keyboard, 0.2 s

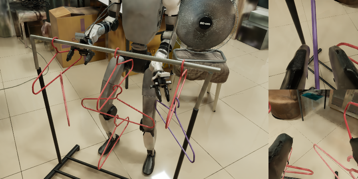R -236 494 960, -24 33 -91, -97 1 26, 79. L 166 628 875, 21 59 -78, -96 0 -27, 27. Camera 1317, 3 55 83, 100 -5 0

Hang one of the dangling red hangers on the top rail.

L> d2 f5 w2 i1 q2 x1
